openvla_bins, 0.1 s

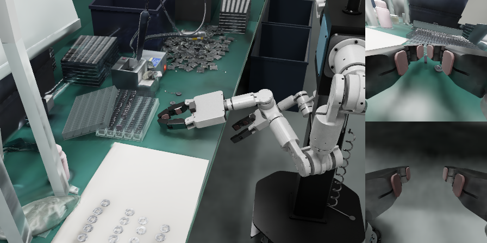R 297 70 2626, -73 46 50, 19 -57 80, 101. L -97 -4 1922, -95 22 21, 1 -68 73, 20. Base. Camera 1165, 0 -81 -58

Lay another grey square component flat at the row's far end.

128 128 128 128 128 128 255 128 128 128 130 128 128 50 128 128 128
